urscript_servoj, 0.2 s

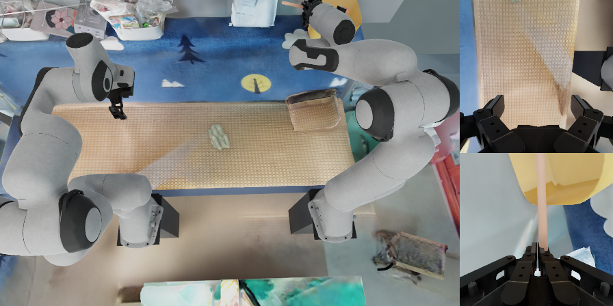R joints 17 4 -7 -130 7 196 62, 692 -285 547, 88 13 -46, -48 31 -82, 2. L joints 0 -41 0 -153 -1 111 44, 324 400 448, -2 -2 -100, -100 -3 3, 85. Camera -224 28 1360, 36 -1 -93, -3 -100 0
servoj([0.3044, 0.0670, -0.1146, -2.2726, 0.1140, 3.4286, 1.0900]) # right
rq_move(248) # right
servoj([0.0048, -0.7099, 0.0026, -2.6763, -0.0134, 1.9441, 0.7678]) # left
rq_move(0) # left

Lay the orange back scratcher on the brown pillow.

servoj([0.3006, -0.0427, -0.1071, -2.2911, 0.1146, 3.3325, 0.8660]) # right
rq_move(254) # right
